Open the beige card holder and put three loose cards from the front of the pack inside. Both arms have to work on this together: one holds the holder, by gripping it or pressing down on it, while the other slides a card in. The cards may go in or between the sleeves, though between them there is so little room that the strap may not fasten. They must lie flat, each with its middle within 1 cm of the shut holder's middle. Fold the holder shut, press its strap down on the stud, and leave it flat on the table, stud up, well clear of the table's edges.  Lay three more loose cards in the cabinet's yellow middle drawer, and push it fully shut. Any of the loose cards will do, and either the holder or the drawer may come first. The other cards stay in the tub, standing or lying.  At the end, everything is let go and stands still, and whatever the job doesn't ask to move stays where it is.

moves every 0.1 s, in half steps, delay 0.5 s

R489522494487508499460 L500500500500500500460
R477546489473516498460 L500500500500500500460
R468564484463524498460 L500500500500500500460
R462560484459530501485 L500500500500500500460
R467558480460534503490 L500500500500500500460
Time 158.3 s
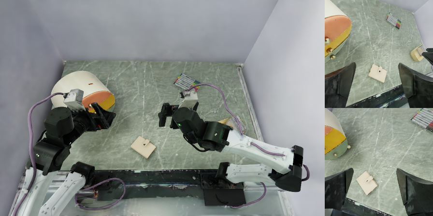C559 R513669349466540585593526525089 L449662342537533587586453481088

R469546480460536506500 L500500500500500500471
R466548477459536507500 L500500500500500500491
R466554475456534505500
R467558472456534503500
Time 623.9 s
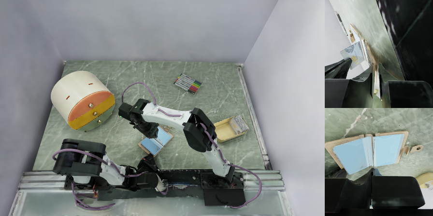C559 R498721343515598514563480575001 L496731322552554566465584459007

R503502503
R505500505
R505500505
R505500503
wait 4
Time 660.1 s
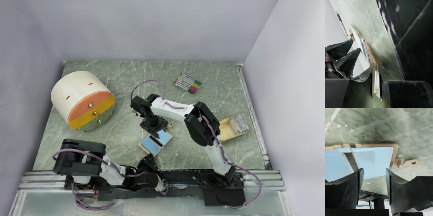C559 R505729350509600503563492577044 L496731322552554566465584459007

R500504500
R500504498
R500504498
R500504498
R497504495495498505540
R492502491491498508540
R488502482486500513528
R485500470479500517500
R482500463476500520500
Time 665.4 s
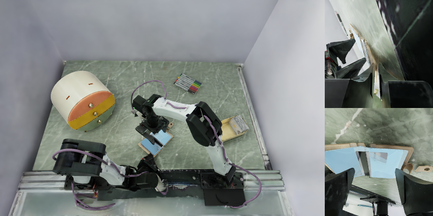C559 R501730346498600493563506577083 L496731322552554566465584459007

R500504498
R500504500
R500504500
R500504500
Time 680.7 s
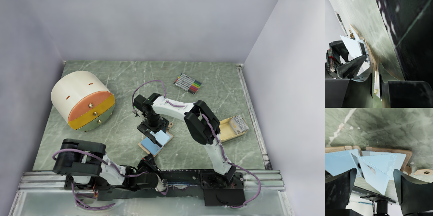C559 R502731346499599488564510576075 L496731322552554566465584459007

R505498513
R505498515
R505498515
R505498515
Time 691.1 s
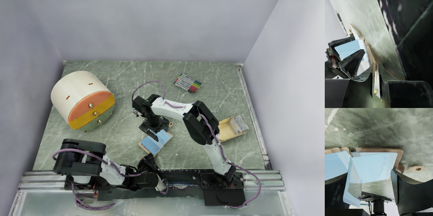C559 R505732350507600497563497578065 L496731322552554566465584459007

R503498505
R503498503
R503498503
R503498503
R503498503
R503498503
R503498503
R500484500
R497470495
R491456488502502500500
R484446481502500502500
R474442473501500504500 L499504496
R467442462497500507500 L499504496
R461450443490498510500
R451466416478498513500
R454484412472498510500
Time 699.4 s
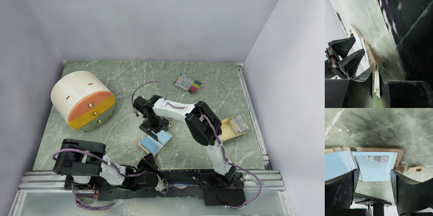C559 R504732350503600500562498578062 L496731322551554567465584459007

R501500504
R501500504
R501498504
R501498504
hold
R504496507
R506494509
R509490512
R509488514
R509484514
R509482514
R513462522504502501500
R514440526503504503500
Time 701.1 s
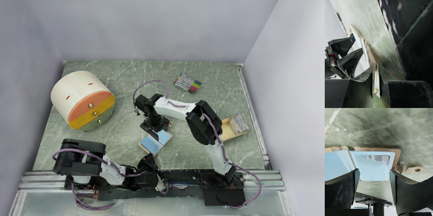C559 R505732350501600498563501577059 L496731322551554567465584459007

R552442587485526536500 L497490505
R520446545480516539500 L499482506
R488456513479506535500 L499480506
R482468502476504532500 L504476507
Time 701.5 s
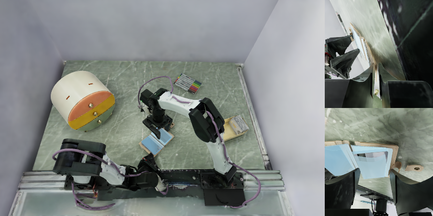C559 R508729353494599486569514571059 L496731322552554566464584459007

R483478498475504528500 L506472509503496495500
R484478501477506527500 L509468512505496495500
R488476503481506525500 L511466514507494492500
R484474501485504524500 L514466515507494492500
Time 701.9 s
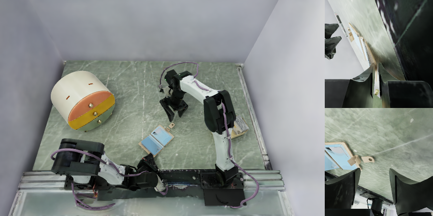C559 R523723372480597487580524556059 L496731322552556565462583459007

R474476495486502519500 L514466517509492492500
R469478488489498517500 L516462519509492492500
R466480485491496514500 L519456522508492490500
R468482482492496512500 L522452524508492490500
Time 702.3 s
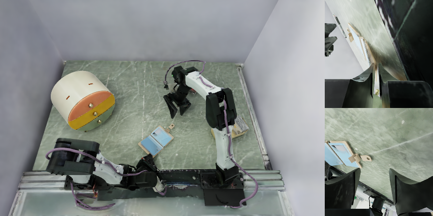C559 R525721375470593481579536549059 L495730321552558563460581458006

R468482484494496511500 L524448526508492490500
R468482486494498510500 L523450524510492488500
R473484489496498509500 L523450524512492487500
R478490492497498507500 L523452524511490485500
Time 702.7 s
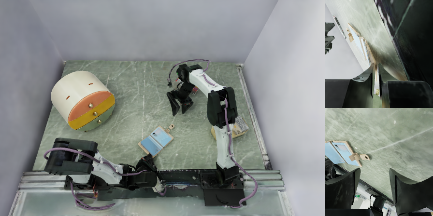C559 R527721376465591478579541546059 L495730321552559562459581457006

R484496491 L525452523511490485500
R490500494 L525452523513490485500
L524452526513490485500
L522456524511490485500
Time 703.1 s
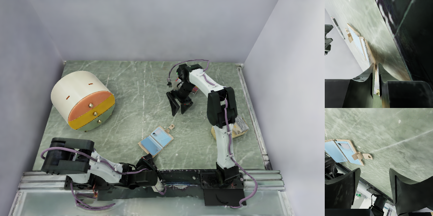C559 R525719376463590477578544545059 L495730321551561561457579456006

R503502503 L516462519512492487500
R503502503 L511472514510494490504
R503502503 L506482509507496492500
R503500503 L503488505505496495500
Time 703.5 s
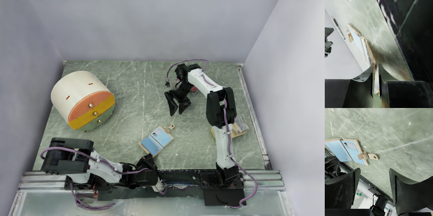C559 R523718374460588475576547546059 L495729321551561561457579456006

L503492503
L500496502
hold
hold
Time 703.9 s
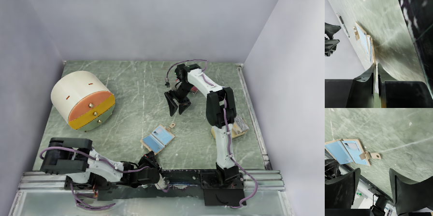C559 R523718374460588475576547545059 L497725323552557564462582458004

hold
hold
L505492505488500509500
L511484512476500520500
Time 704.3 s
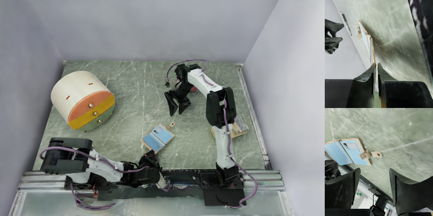C559 R523718374460588475576547545059 L498724324552555566464584459004

L516478515463502528500
L508486510457504536500
L494510499450508545500
L482528492447510550500
L479536490444510553500
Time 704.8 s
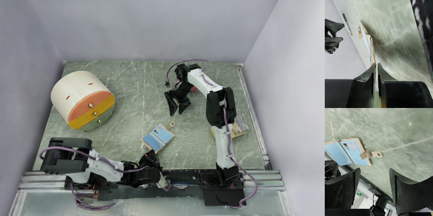C559 R523718375460588475576547545059 L498722325551555566464583458004

L479542488442508555500
L476544483448508552500
L473544477451510547500
L470542474456510542500
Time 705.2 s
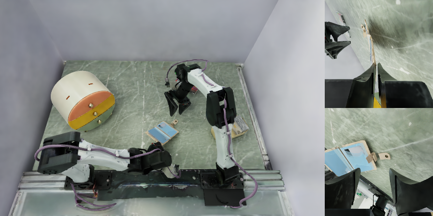C559 R523718375461588475576547545059 L505713331546567558460574446004

L470538476461508537500
L472536475469508529500
L469534472476506523500
L471534471481506518500
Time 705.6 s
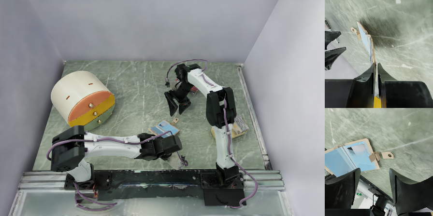C559 R523718375461589475576546545059 L508711334534583544450555433004

L476530474483506516500
L481528478485504514500
L481526479486504513500
L487518486491502508500
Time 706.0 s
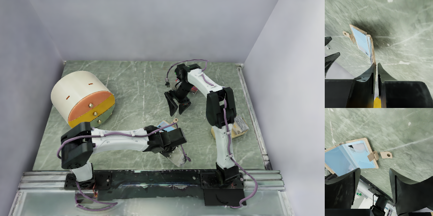C559 R523718375461589475576546545059 L507712334525591533444542428004

L492508493495502505500
L498502498
hold
hold
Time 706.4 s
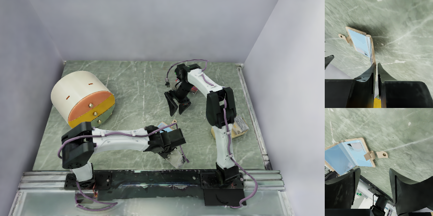C559 R523718375461589475576546545059 L505714332522593529441536427004

hold
hold
L504502507493498506500
L506504511485498514500
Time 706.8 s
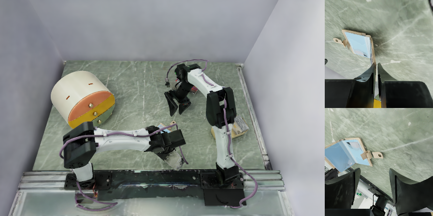C559 R523718375461589475576546545059 L504716331519595525439531427004

L507506513479500517500
L502508510476500520500
L495506503472502522500
L494506499471502525500
L491508496478504519500
L486508491485504514500
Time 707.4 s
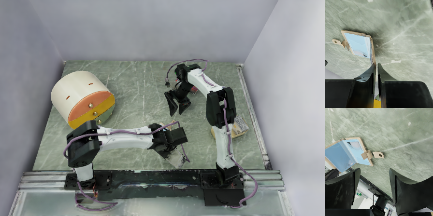C559 R523718375461589475576546545059 L505716332516596522439527425004

L483510487491504508500
L485510489493502506500
L488508490495502505500
L488508490495500505500
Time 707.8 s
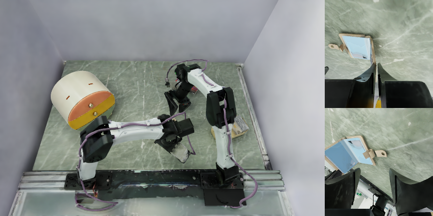C559 R523718375461589475576546545059 L508716335507599512439514422004

L488508490495500505500
L490508492495500505500
L490508492
L492508493
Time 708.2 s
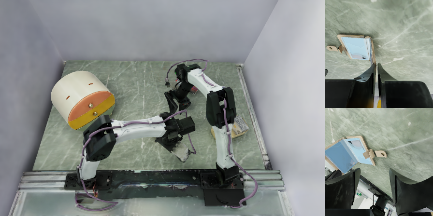C559 R523718375461589475576546545059 L507716335505599509437510423004

L493506495
L495504497
L496502499
hold
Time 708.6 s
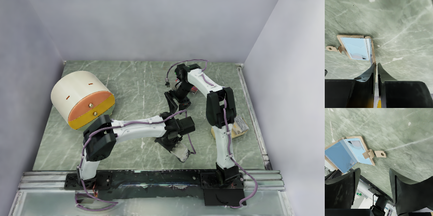C559 R523718375461589475576546545059 L507716335505600508437509423004

hold
hold
hold
hold
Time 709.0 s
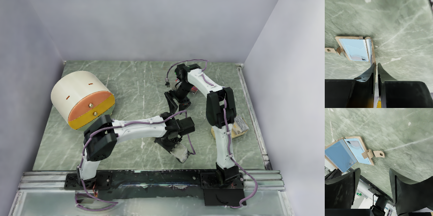C559 R523718375461589475576546545059 L506717334503600506437507423004

hold
R500500500500500500507 L515498513505498495517
L528500527510498492517
L539498541516498488514
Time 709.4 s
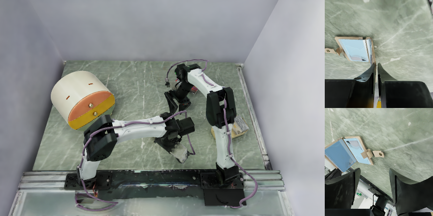C559 R523718375461589475576546545059 L506717334503600506436506423004

R500500500500500500507 L550496551521498483500
L560490561527500476500
L570486567532500469500
R500500498500500500507 L572488570538502465500
L568496569541502463500
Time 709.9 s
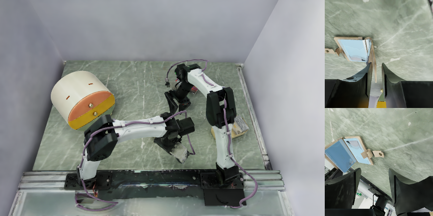C559 R523718375461589475576546545056 L506718334502600506437506423019

R500502500492500512500 L561498565541502464500
R502502502485500524507 L563490562543502462500
R500504502477498536500 L567492565543502464500
R502506500472498543500 L570496567541502464500
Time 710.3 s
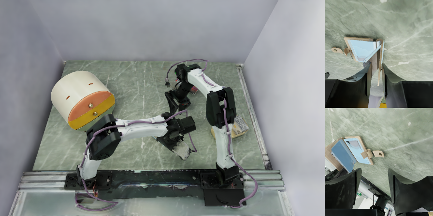C559 R523718375461589475576546545054 L510719340508599513439515423019

R500500500500500500507 L500500500500500500500
R500500500500500500500 L500500500
R496492499505500495500 L492492493495500505500
R497488497 L506488501
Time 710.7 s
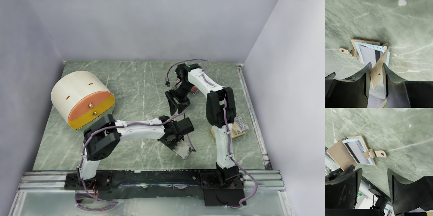C559 R523718376457586474574550544050 L512723344516596524440528425022

R500488498 L515486505503500495500
R502488498 L520484508505500493500
R502488498 L522484508504500491500
R502488498 L522484508504500491500
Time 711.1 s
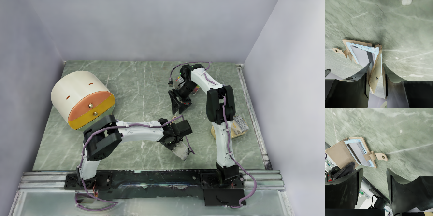C559 R524721378452582470571557541047 L511726344515595526439529426021

R509500476493496516490 L521472504496498493505
R517508455487492525490 L521462502491494496505
R516514452483492526484 L514464499489494498500
R513518454484492528484 L501474496484494503500
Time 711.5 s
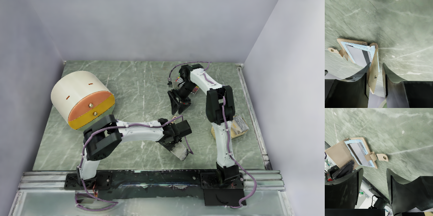C559 R524721377452582470571557541047 L510726344512596525439527426021

R502514461488492529484 L490486490482496510500
R497514458488492529484 L490488490482496510500
R496510464491494526486 L492488490486498509500
R492508473494496522488 L491488488488498509500
R489506478498498517492 L494488489488500509500
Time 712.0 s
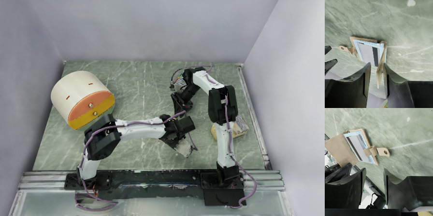C559 R527722372448578465567563539031 L514720345516596523441528424025

R486504483499498513495 L496488491488500509500
R484502483500498510500 L496488493487500507500
R482504481500498510500 L496488493488500509500
R483504479498500509500 L494490493490500508500
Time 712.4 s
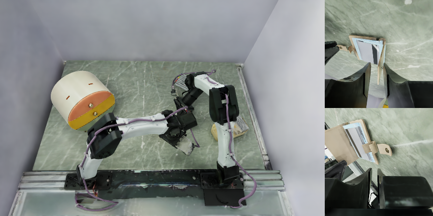C559 R527725367442571459560570537008 L513718344512598517442521422025

R484502481498500509500 L494494493493500506500
R485498487495500507500 L490500492495500505500
R487496488495500507500 L490500494
R487496488495500507500 L495500495
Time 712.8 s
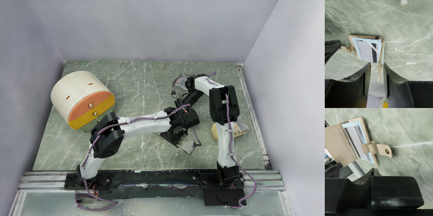C559 R527727365441569459559572537000 L514716344509599513441516421025

R487496488495500507500 L497500495
R490496490495500505500
R494496491
R497498495
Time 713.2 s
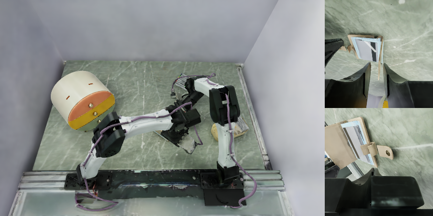C559 R527728364440569460558572539000 L514715343507599511441513420025

R501498496
R501500496
R503500497
R503500497
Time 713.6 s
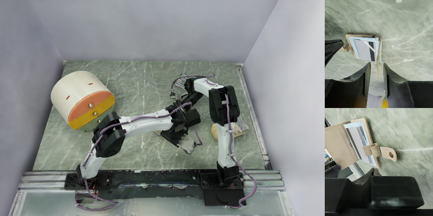C559 R525727364439568459556574538000 L513715343506599510441511420025

R503500497
R502500498
hold
hold
